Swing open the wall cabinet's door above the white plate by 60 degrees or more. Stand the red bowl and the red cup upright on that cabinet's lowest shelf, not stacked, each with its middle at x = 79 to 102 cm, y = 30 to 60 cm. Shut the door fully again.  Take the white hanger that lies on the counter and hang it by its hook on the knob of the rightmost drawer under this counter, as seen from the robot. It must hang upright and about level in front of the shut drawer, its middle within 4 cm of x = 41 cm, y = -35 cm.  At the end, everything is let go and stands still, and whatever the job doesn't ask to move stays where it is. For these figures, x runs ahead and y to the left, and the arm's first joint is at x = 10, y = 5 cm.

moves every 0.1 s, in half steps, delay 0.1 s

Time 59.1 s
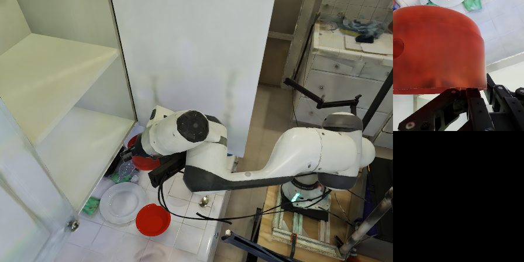C548 R455668382443572538433486427009e605660374

R453396501510488502492
R428428511514488506492
R409454518517488509492
R425476514514492509492
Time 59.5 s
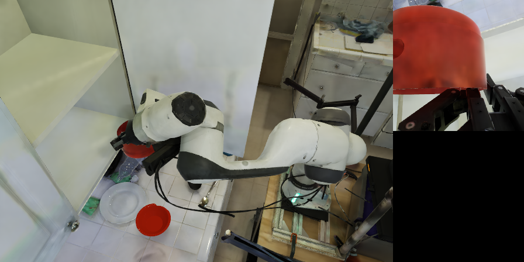C548 R449658383440570539437489423009e598659378

R416488514517492512492
R408492514520490514492
R411494511520490514492
R402498514521492516492
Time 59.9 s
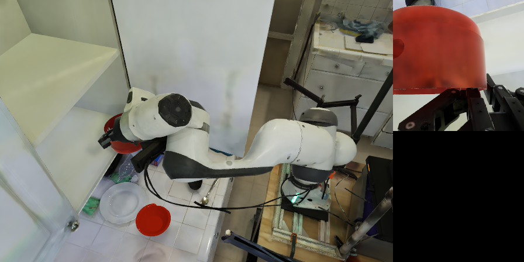C548 R440658386437566540441493419009e590662380

R399500517521490516492
R401500515520490517492
R408502514518492516492
R419502508514492514492
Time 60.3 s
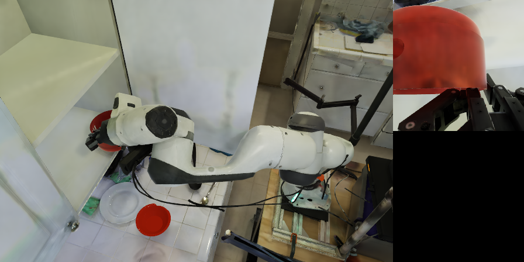C548 R428661390432559544444498417009e583666380

R431502503510492513492
R441498499508492511492
R455492496504494510492
R463494494503494509492
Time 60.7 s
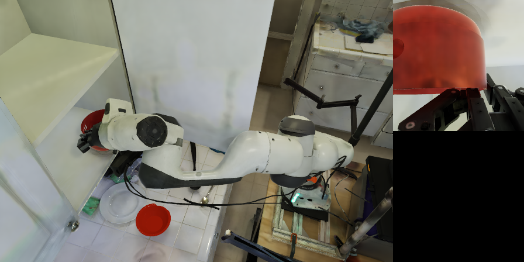C548 R421664392430555546446502416009e577670381

R468496492500494508492
R469500491500494508492
R470500492500494508492
R470504495498494507492
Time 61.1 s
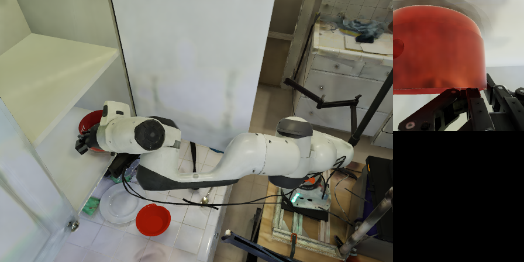C548 R419665392429553547446503416009e576672381

R472506497498496507492
R475504497496496507492
R476500495496496507492
R477498494496496507492
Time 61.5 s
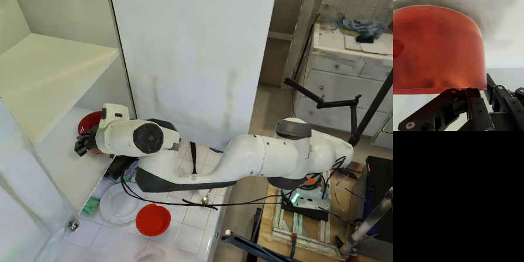C548 R418666392429553547446504416009e575673381

R477498494496496507492
R479498495496496507492
R479498495496496507492
R482498495497496506492
R487498496
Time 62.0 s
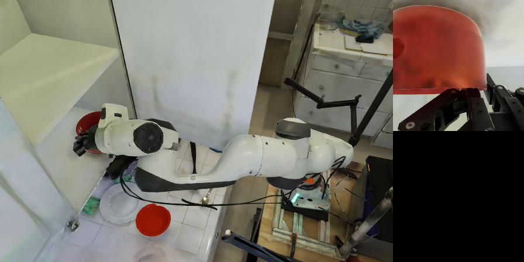C548 R416666392428552546448502415009e575673381

R493498496
R497500494
R499500496
hold
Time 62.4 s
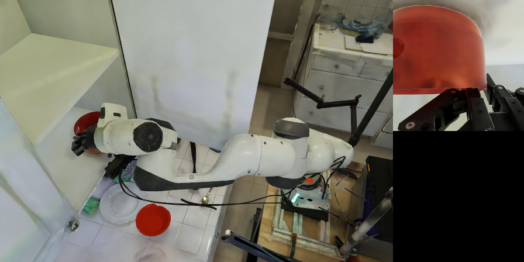C548 R415666392427551545448501414009e574673382

hold
hold
hold
hold
R500498500499502499527
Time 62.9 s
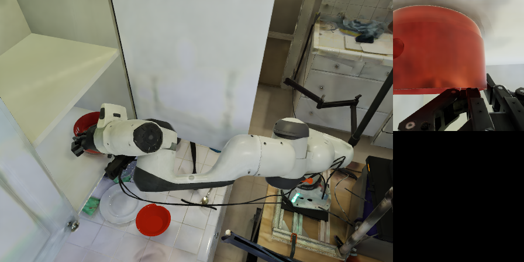C548 R415666391427551545449501414009e574673382

R500498500499502499527
R501496501500502500526
R506496503500502500518
R513476499499502499509
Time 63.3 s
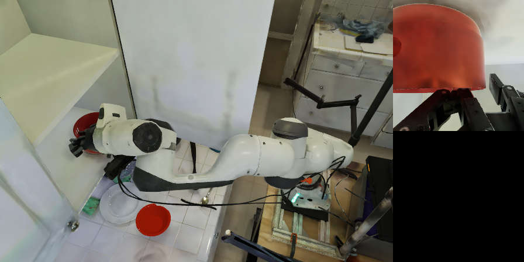C548 R415666391426551544449500414033e573673382

R517456495
R533442491499500496500
R545434487
R570446483499496487500
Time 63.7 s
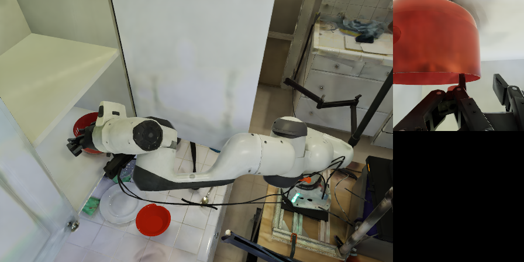C548 R416661389426551544449500414035e574672383

R591464479499494482500
R609480475499490476500
R591494487499494479500
R593510493499492476500
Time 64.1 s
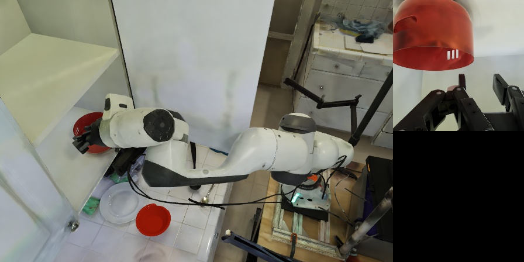C548 R425654384427555540452501412035e579668382

R596522499502490473500
R605528496502488470500
R603552498502486468500
R599574499501482466500
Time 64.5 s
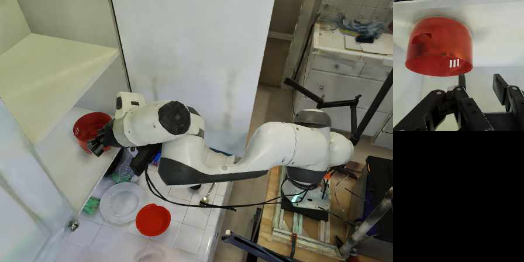C548 R437654379431563536457505410035e590662380

R589594506501480466500
R579608510503480466500
R571614510506478469500e575464511
R565618510506478472500
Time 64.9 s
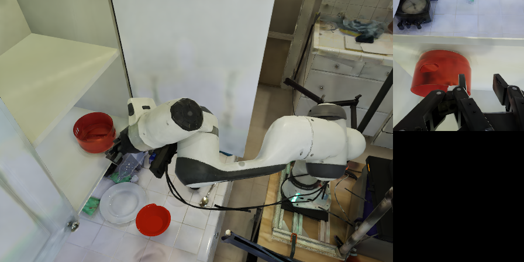C548 R447665377437572530466510406035e600657380

R551596509505482479500
R545598509506480480500
R542602506509478483500
R545612506510476482500
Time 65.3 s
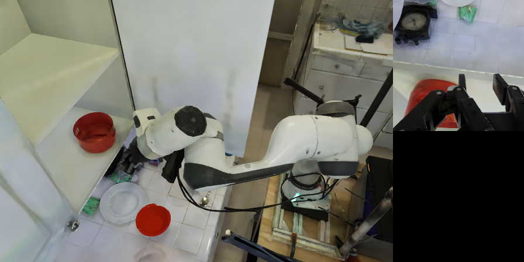C548 R452676376441576527475514404035e606655380

R539596506509480486500
R538598508512480486500
R537604506513478487500
R538614505514476486500
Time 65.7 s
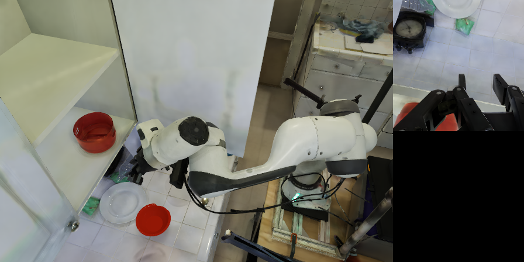C548 R455688375442578525483519403035e609654380

R534600506513480487500
R535604502513480487500
R535608499514478489500
R535618496516476488500
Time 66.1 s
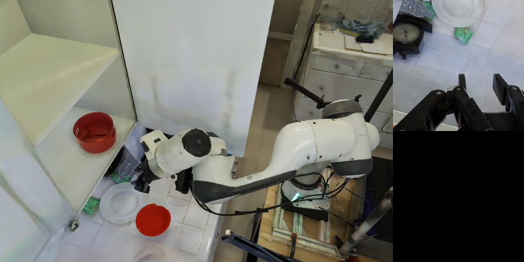C548 R457699375443579525491524403035e612653379

R534604498514478489500
R535606496514478489500
R537608495514476489500
R540618495516474488500
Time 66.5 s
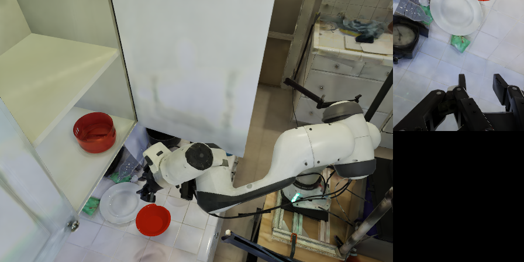C548 R459711374444579525499529404035e613654379

R538602496513478487500
R537604495514478489500
R535606494514476489500
R537616492517474489500
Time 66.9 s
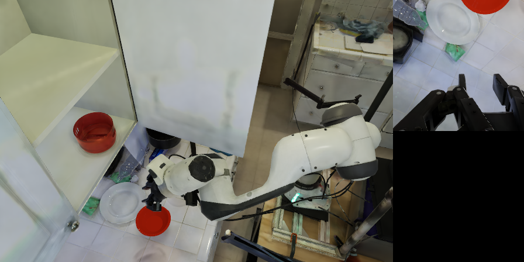C548 R462722373444579524506533406035e613655378

R534600498516478490500
R533600499517480492500
R531602498519480493500
R530612496521478493500
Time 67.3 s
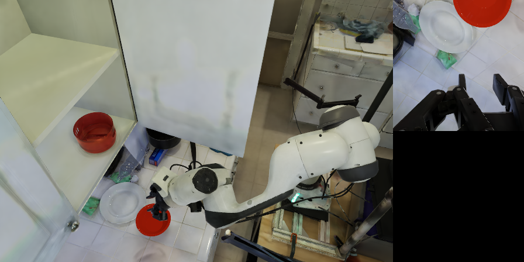C548 R464735371445580523516538409035e612656376

R528596500520480495500
R527598502524482496500
R527602499526480498500
R527610496528478498500
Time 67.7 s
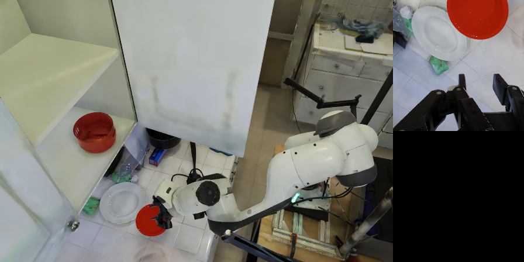C548 R466746369444579524522542412035e611658374

R525594500524482499500
R524594502526482498500
R524596499526482498500
R524602496527480499500
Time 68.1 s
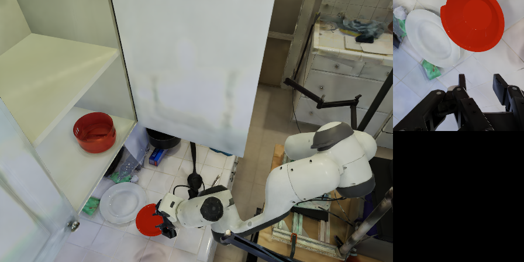C548 R468760367443577528528550418035e609665367

R524588499524482499500
R523582500523482500500
R521572502521484499500
R520564500518484499500
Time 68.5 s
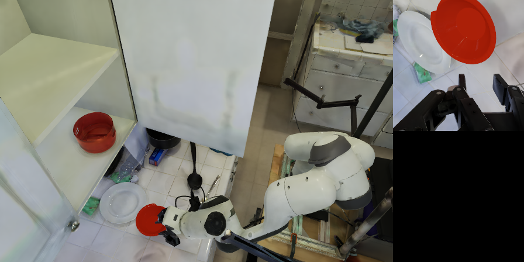C548 R469770366442575530532556424035e608671363

R520556500517486500500
R518544502514488500500
R518538502513490499500
R517532500511490500500
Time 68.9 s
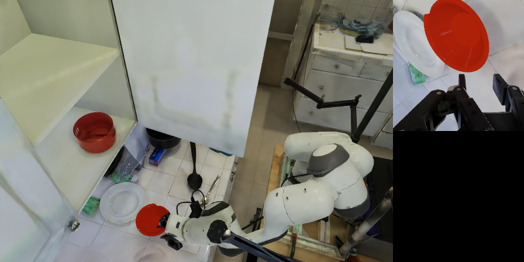C548 R470778365440573533535560429035e608676359

R516530499510490499500
R516530499510490499500
R514528500510490499500
R513526499508492500500
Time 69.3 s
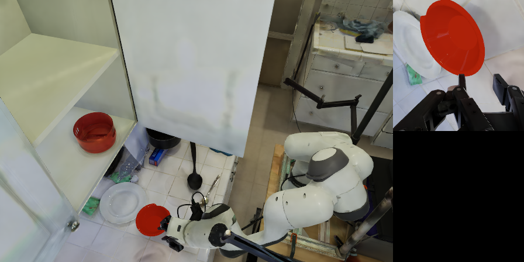C548 R471780365440573533536562430035e608678358

R513524499508492500500
R513520499508492500500
R511516497506492500500
R511512497506494500500
